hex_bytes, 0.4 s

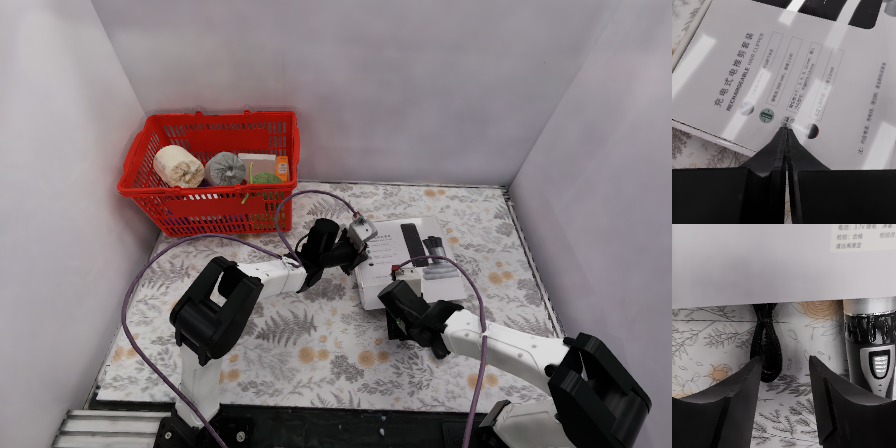R 181 823 324, 1 84 54, 99 -6 8, 39. L 94 777 498, 80 39 45, 48 2 -88, 0. Camera 858, 2 79 62, 100 -2 0

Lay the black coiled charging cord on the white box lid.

8018028057FF7FF800899800800800800800800FFF
